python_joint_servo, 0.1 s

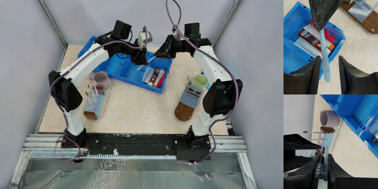R joints 10 97 93 -37 -45 35, 394 -101 288, 40 79 -47, 15 -56 -82, 13. L joints -34 107 107 -40 36 22, 358 -42 278, 19 -84 -51, -97 -25 6, 30. Camera -184 -14 874, 49 -1 -87, 1 -100 2
right.servo_j([0.174, 1.699, 1.630, -0.644, -0.783, 0.603])
right.gripper.move(0.013)
left.servo_j([-0.588, 1.859, 1.870, -0.693, 0.628, 0.387])
left.gripper.move(0.030)

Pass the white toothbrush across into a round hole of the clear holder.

right.servo_j([0.107, 1.614, 1.663, -0.993, -0.584, 0.388])
right.gripper.move(0.000)
left.servo_j([-0.527, 1.739, 1.803, -0.667, 0.562, 0.288])
